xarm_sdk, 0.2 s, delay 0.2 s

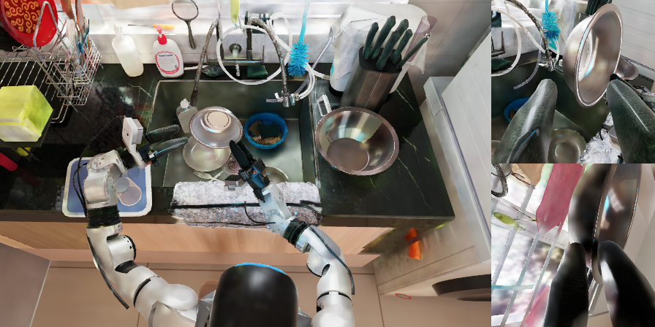R 399 103 196, 59 64 50, -78 28 56, 9. L 377 229 247, 67 -74 -5, -72 -67 19, 37. Camera -5 -6 862, 47 10 -88, 15 -99 -3
right.set_servo_cartesian([399.1, 102.7, 196.1, 48.5, 41.5, 106.9])
right.set_gripper_position(99)
left.set_servo_cartesian([376.8, 229.1, 247.4, 105.5, -78.9, 26.9])
left.set_gripper_position(407)

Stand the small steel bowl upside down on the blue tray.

right.set_servo_cartesian([399.1, 102.7, 196.1, 48.5, 41.6, 106.9])
right.set_gripper_position(0)
left.set_servo_cartesian([390.8, 219.7, 238.4, 107.7, -76.7, 24.7])
left.set_gripper_position(390)
